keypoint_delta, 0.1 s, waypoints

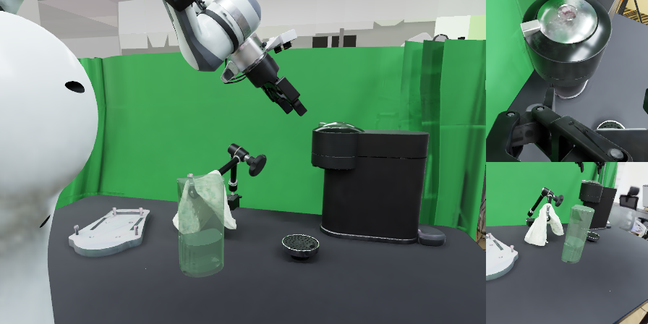R 137 43 829, 66 73 15, 22 0 -97, 83. Camera 388, 0 20 98, 100 0 0

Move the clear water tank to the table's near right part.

R464490459466521496478519508
